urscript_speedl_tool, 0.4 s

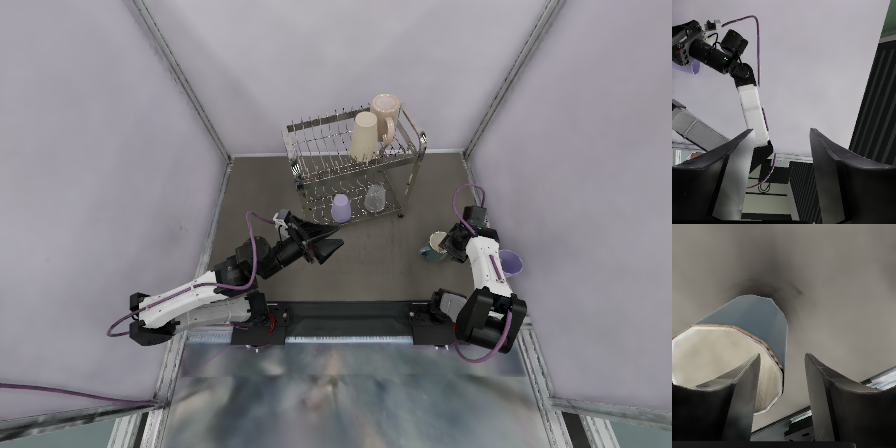R 371 880 366, 16 94 32, 75 9 -66, 43. L -20 568 286, 82 -1 58, -15 -97 20, 53. Camera 965, -3 87 49, 100 3 0

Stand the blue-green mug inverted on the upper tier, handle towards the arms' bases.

speedl(in_tool([0.001, 0.000, 0.000, 0.01, 0.00, 0.00]), a=5) # right
rq_move(255) # right
speedl(in_tool([0.000, 0.009, -0.008, -0.03, 0.01, 0.00]), a=5) # left
rq_move(109) # left
